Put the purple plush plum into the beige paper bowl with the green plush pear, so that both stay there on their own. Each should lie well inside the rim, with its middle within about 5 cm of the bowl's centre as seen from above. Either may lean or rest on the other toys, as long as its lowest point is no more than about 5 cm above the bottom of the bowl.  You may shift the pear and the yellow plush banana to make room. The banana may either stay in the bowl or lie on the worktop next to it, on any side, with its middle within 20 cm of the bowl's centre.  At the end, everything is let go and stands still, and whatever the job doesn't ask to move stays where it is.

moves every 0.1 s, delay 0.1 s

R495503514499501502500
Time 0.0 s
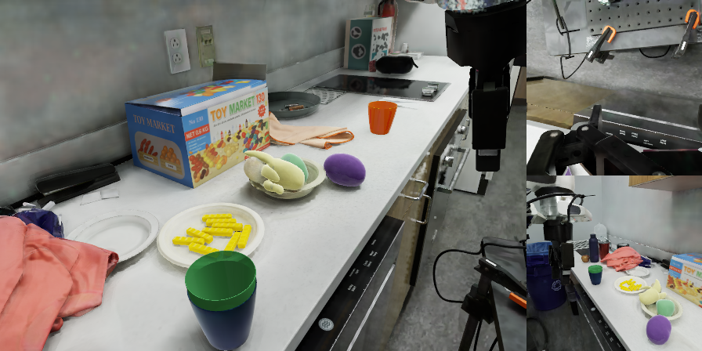C527 R565543344528595511457523413088e659452304

R489505528498501505500
R486507539498502506500
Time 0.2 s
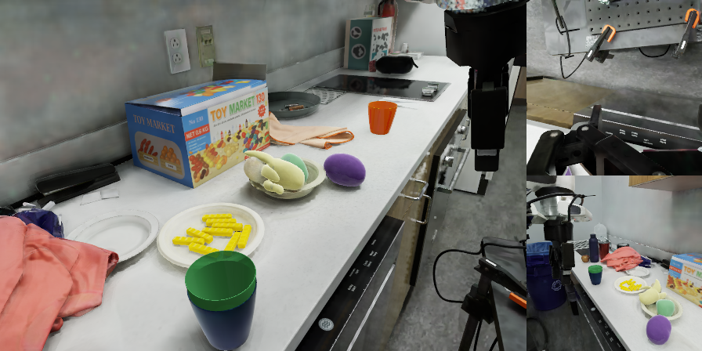C527 R564544346526596511456522413088e658452304

R485508548497501506500
R484509551498501506500
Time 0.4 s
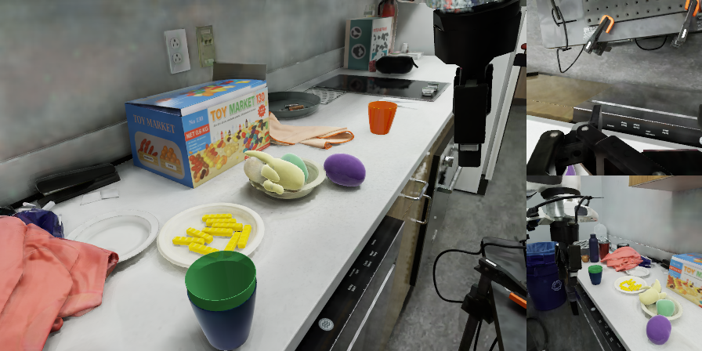C527 R562545352522597509453518414088e657451305

R483508550498501506500
R482506551498501506500
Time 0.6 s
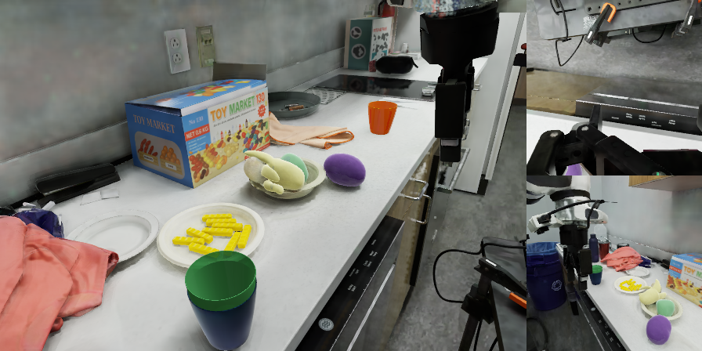C527 R560547358519598507451515414088e654450307

R481505551498500506500
R482504551498500506500
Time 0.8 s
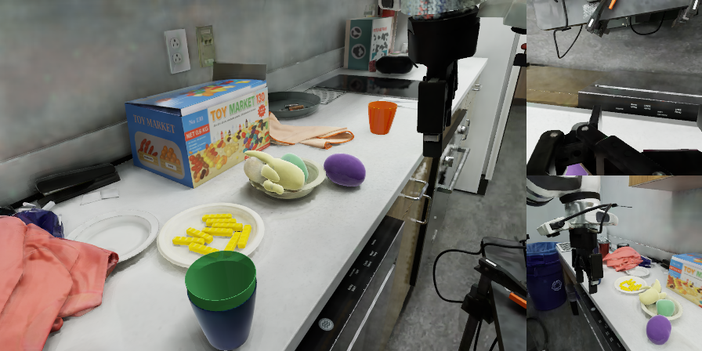C527 R557548364515599505450512415088e651449309

R481505552498500506500
R481506553498500506500
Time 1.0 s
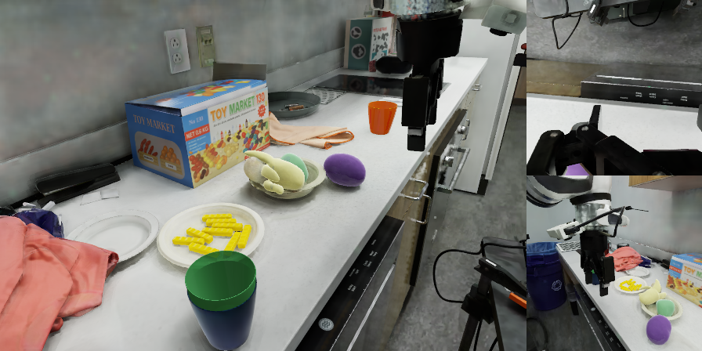C527 R555549371511599504448509415088e648448311

R481507551498500506500
R481508550497501506500
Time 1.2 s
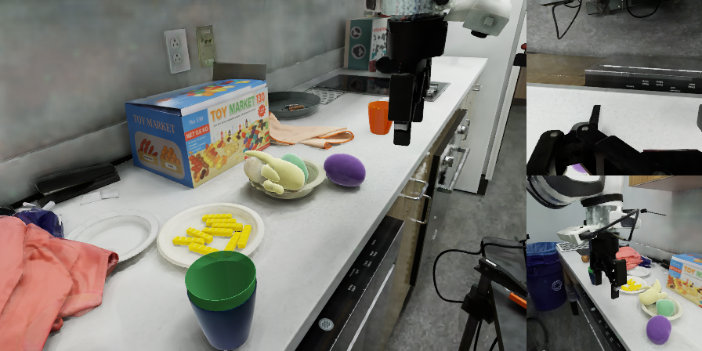C527 R553550378508600503448507415088e644447314

R480509550497501507500
R479510547496501508500
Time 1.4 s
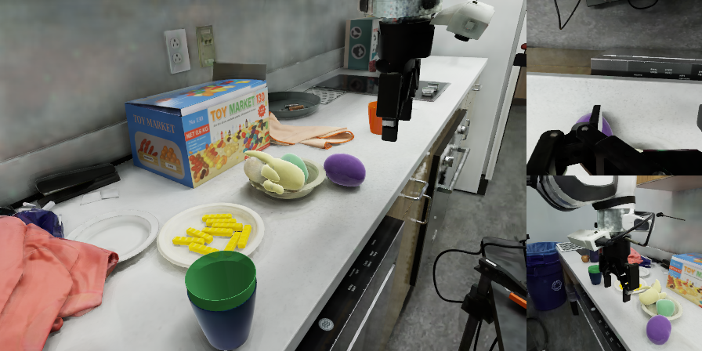C527 R551552385505600503446505416088e640447317

R479512547497501506500
R479514547498500503500
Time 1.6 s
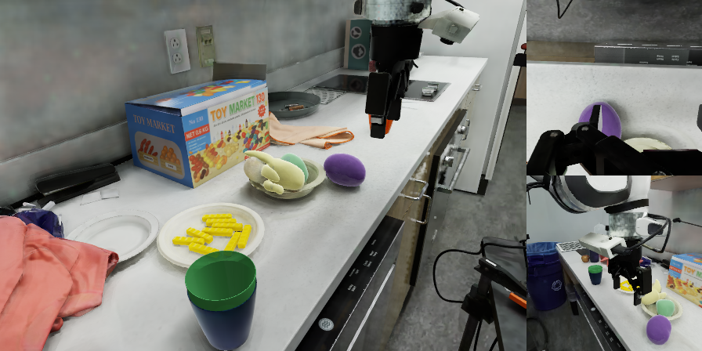C527 R548553391501600501445502416088e636447320

R480515544
R483512534
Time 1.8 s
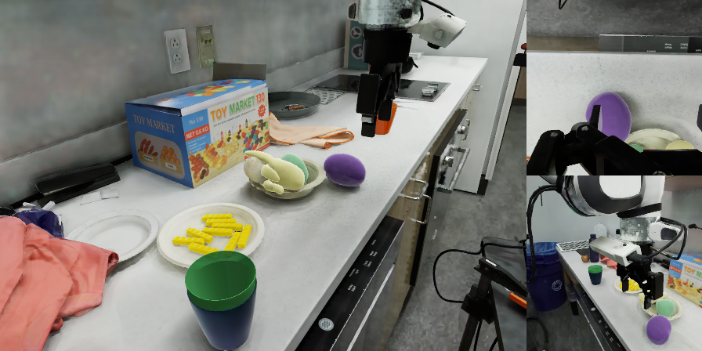C527 R546556397500600501445501416088e632447323

R485511529
R487510526
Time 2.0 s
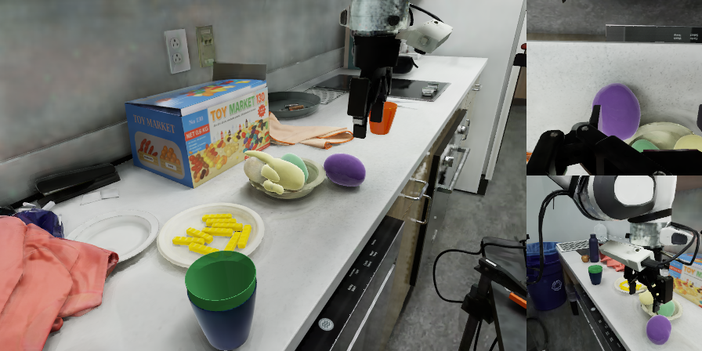C527 R545558401501600501445502416088e627447326

R488508524
R490507522
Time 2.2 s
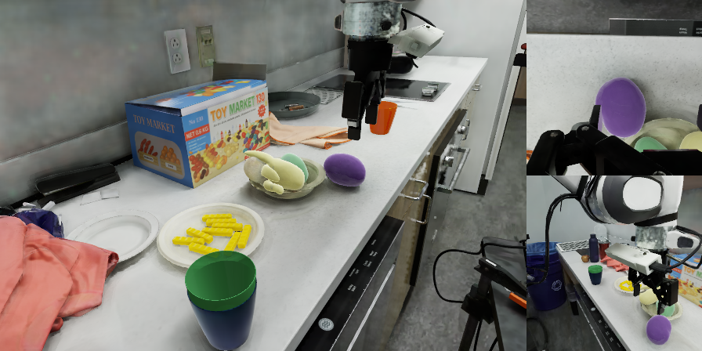C527 R543559404501600501445502416088e624447328

R491506520499500501500
R492505517
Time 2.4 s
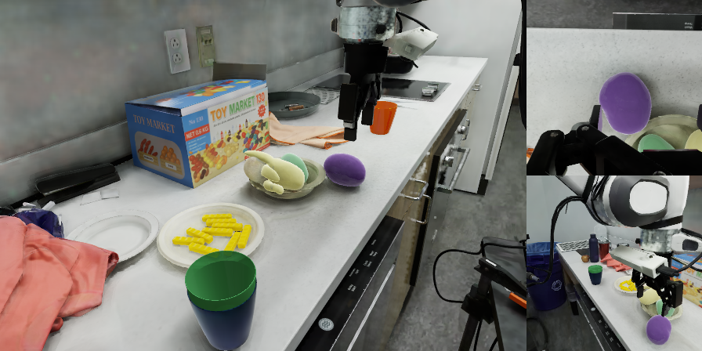C527 R543561406501600501445502417088e622448330

R492504516
R493503515
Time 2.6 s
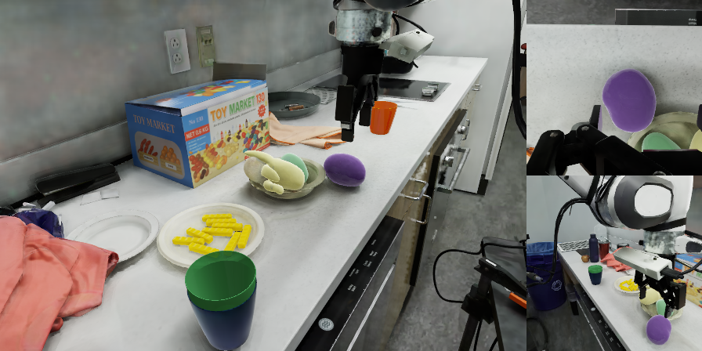C527 R542562408502600501445502417088e621448331

R493503514
R494503513
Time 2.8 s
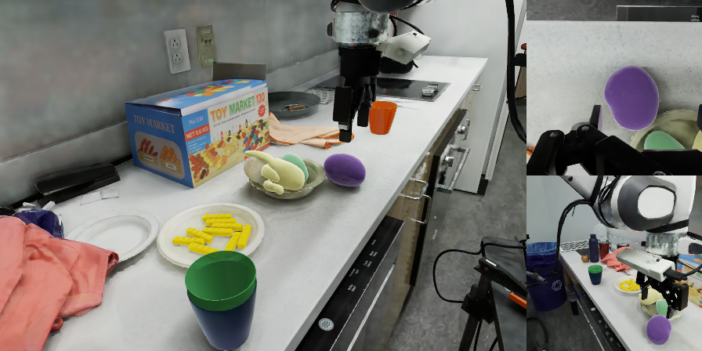C527 R541562409502600501444502417088e619449332

R495502511
R496500509
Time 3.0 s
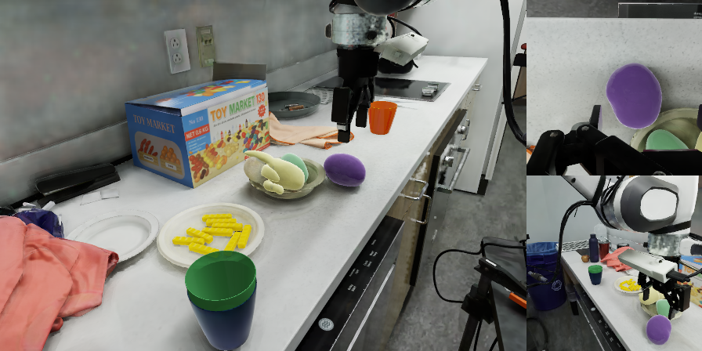C527 R541563410502600501444502417088e618449332

R496499507
R496498506
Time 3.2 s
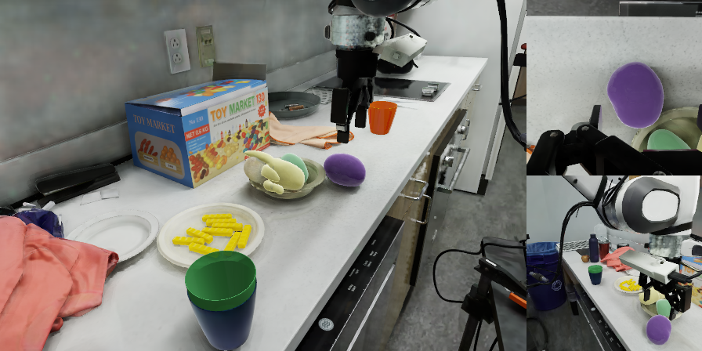C527 R541563410502600501444502417088e618449332

R497498506
R497498506
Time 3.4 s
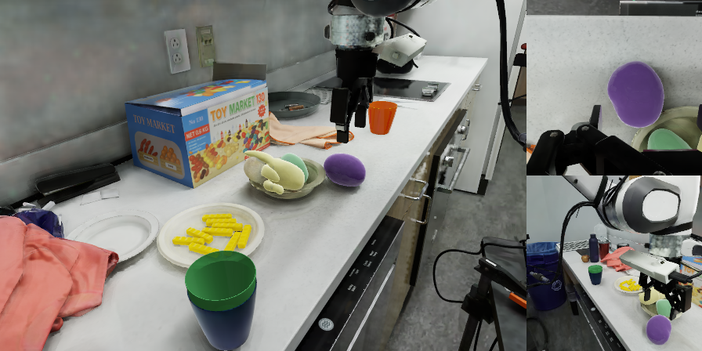C527 R541563410502600501445501417088e618449333

R498499505
R498500504
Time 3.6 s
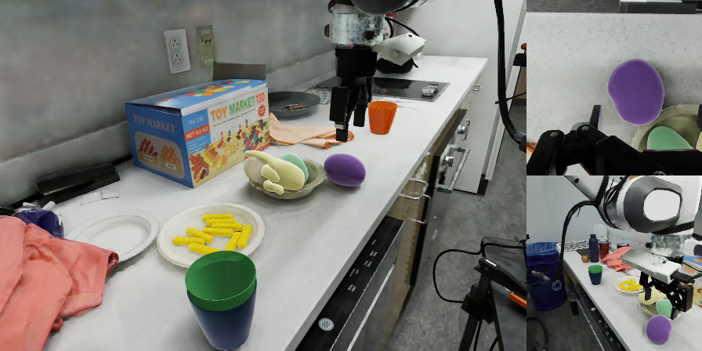C527 R540563411501600500445501417088e618449333

hold
hold
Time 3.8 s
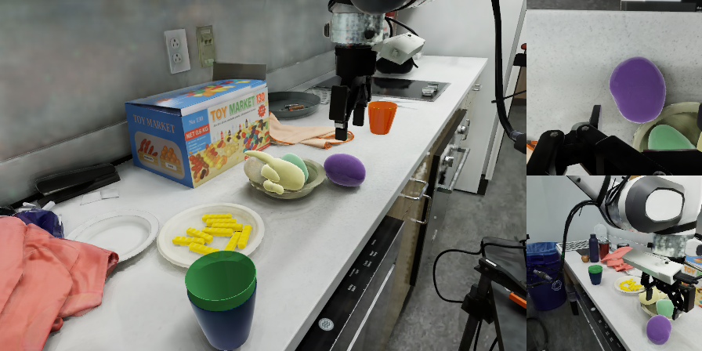C527 R540563412500600500445500416088e617449333

hold
hold
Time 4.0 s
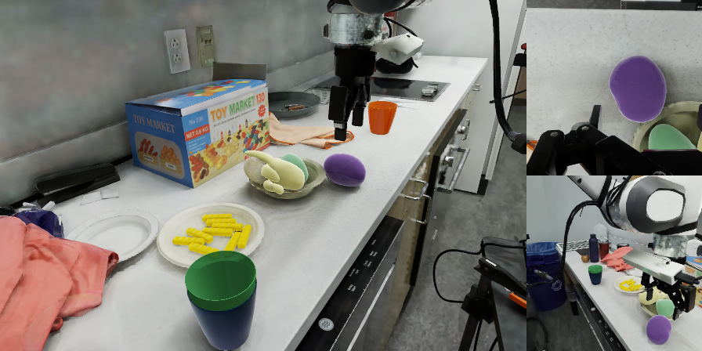C527 R540563412500600500445500416088e617449333

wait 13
R500505499500493500500
R499510500500486500500
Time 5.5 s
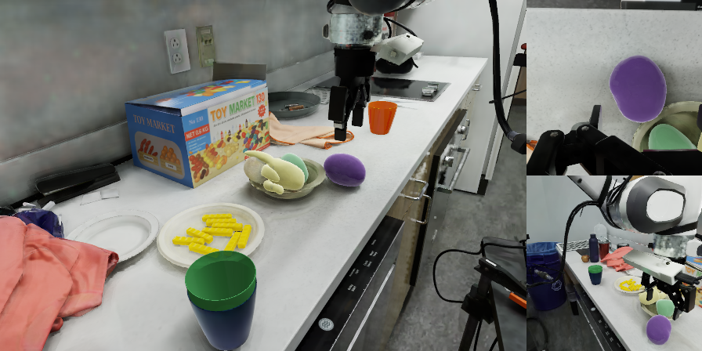C527 R540563412500600500446500416088e617449333

R499515500500481500500
R498520500500478500500
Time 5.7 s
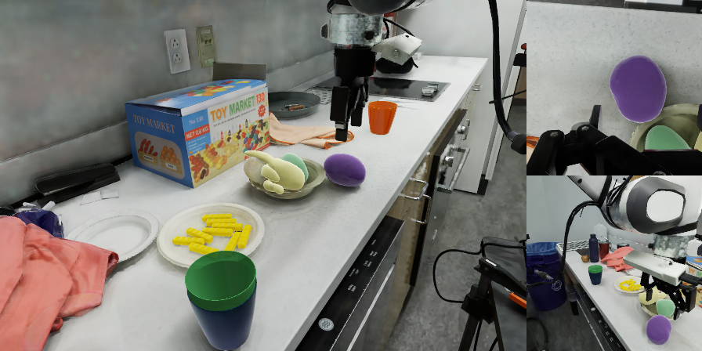C527 R540564412500600500454500411088e617450334

R498522501500477500500
R497523501499477500500
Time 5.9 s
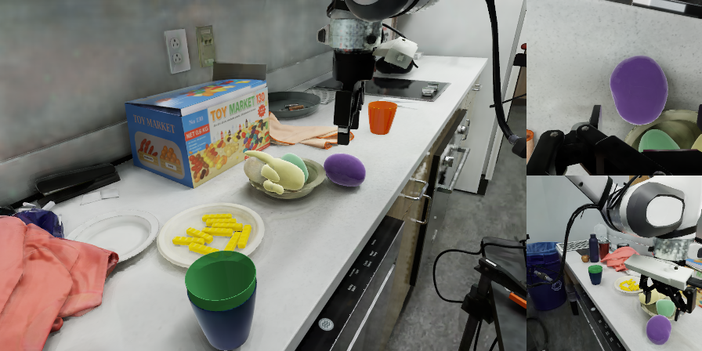C527 R540566412500600500465500406088e615450334

R498528501500480500500
R498532501500483501500
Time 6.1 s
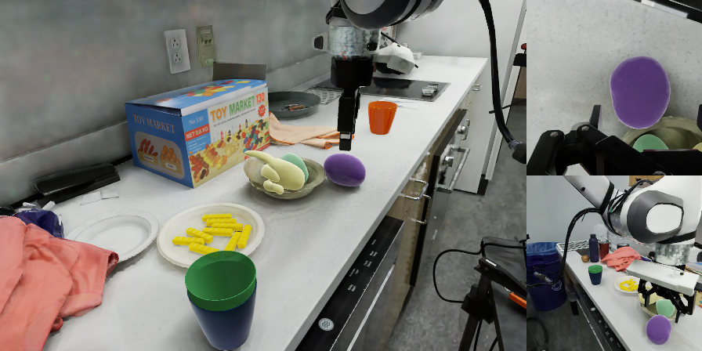C527 R539569412500600500475500403088e614450335

R499528501500489501500
R500526500500494500500
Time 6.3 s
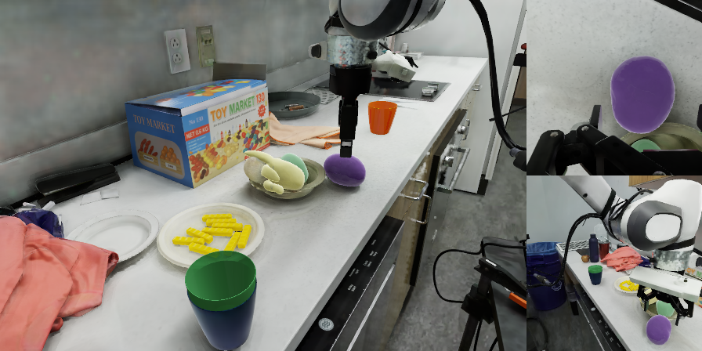C527 R539573412500600500482500402088e612451336

R500523500500497500500
R500520500
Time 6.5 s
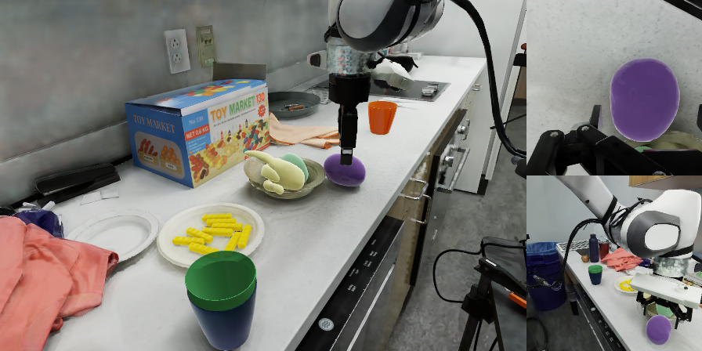C527 R539576412501600500484500401088e610452337

R500519500
R501517500
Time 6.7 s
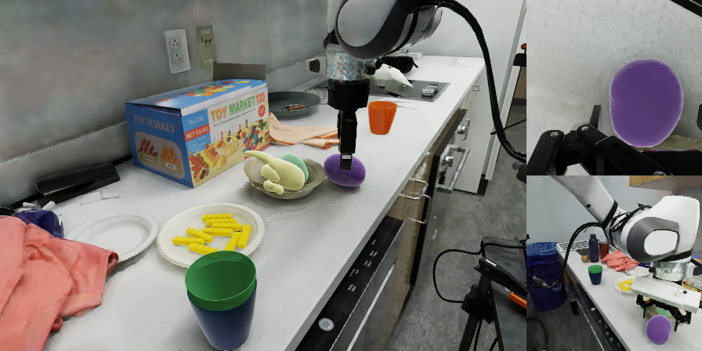C527 R539579412501600500484500401088e609452338

R501515500
R501514500
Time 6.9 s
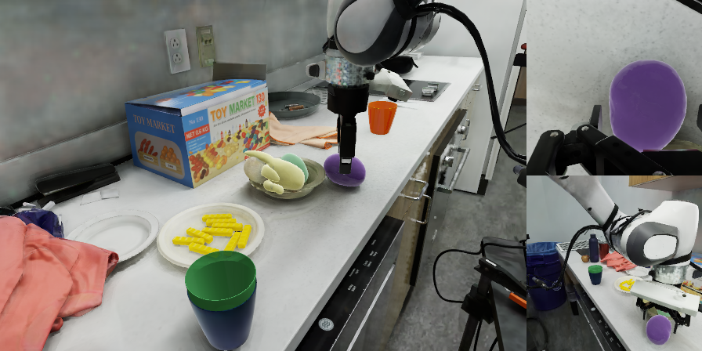C527 R539581412501600500484500401088e608453339

R501514500
R501513500
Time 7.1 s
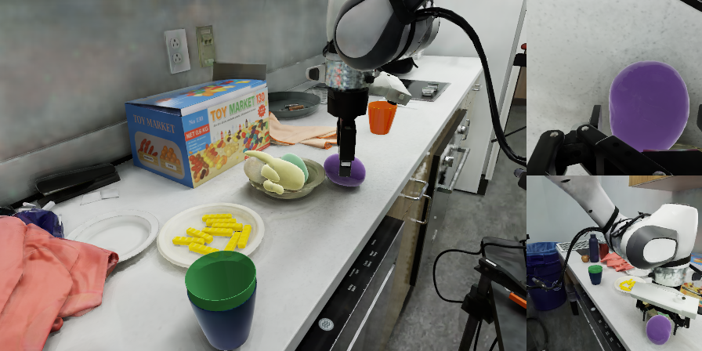C527 R538582412501600500484500401088e608453339

R502510500
R502508500
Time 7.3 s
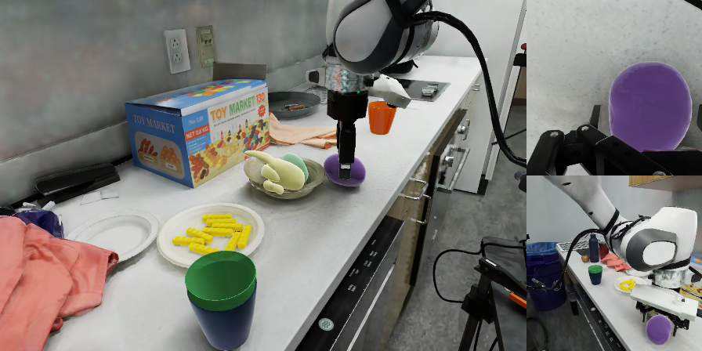C527 R538583412501600500484500401088e607453340

R502505500
R501504500
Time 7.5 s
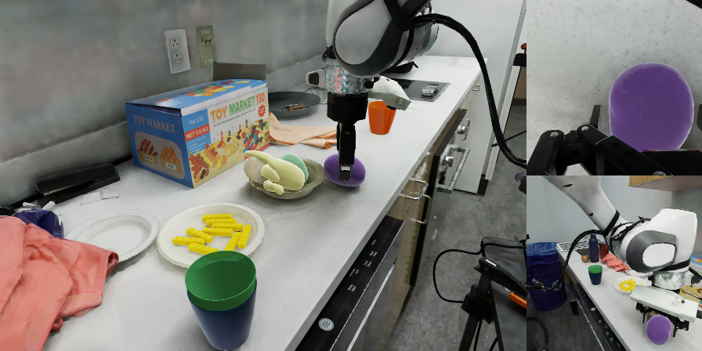C527 R539584412501600500484500401088e607454340

R501504500
R501504500
R502504500
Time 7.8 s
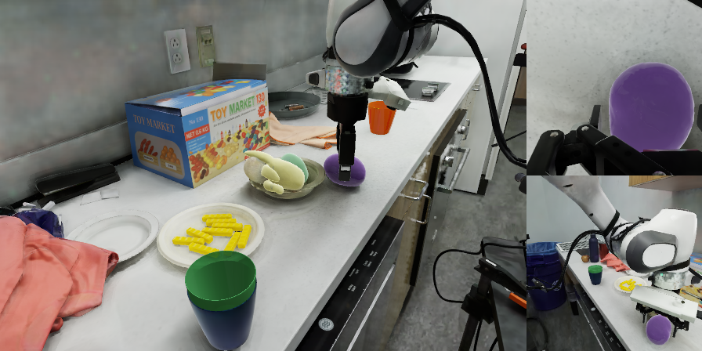C527 R538584412500600500484500401088e607454340

R501503500
hold
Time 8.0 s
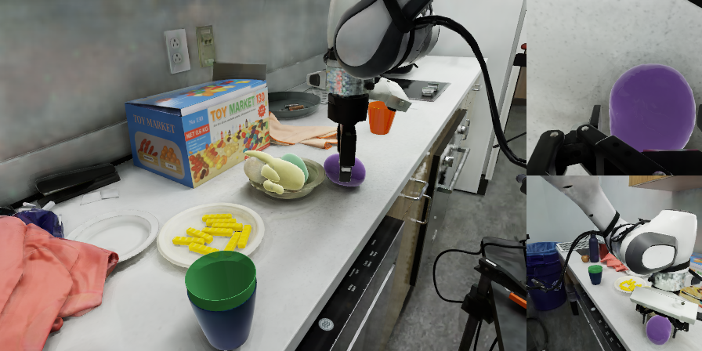C527 R539584412500600500484500401088e607454340

hold
hold
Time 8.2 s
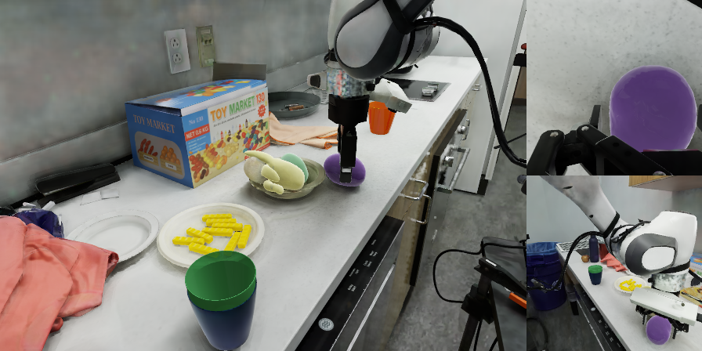C527 R539585412500600500485500401088e607454340

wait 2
R500499500500500500460
R500499500500500500460
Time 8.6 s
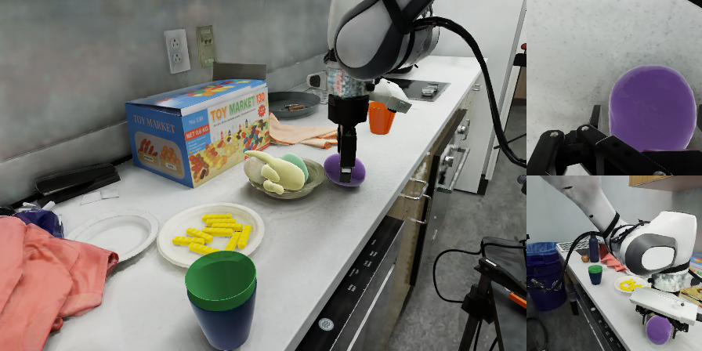C527 R539585412500600500485500401086e607454340

R500499500500500500460
R500499500500500500460
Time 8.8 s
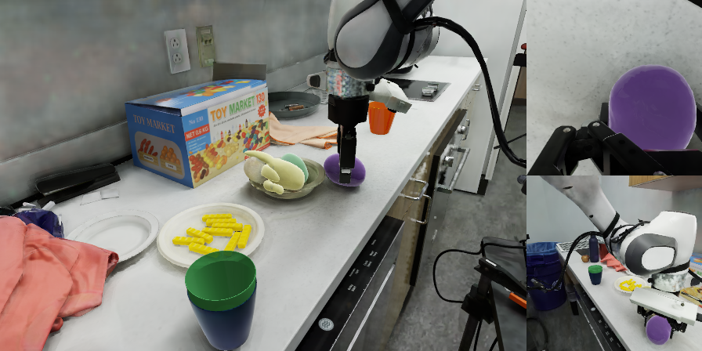C527 R539585412500600500485500401065e607454340

R500499500500500500460
R500499500500500500460
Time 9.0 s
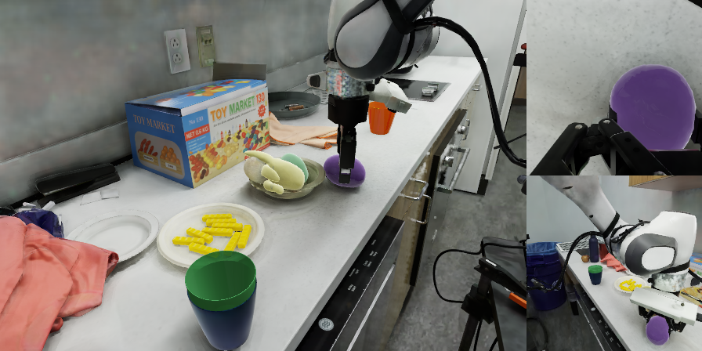C527 R539585412500600500485500401061e607454340

R500499500500500500460
R500499500500500500460
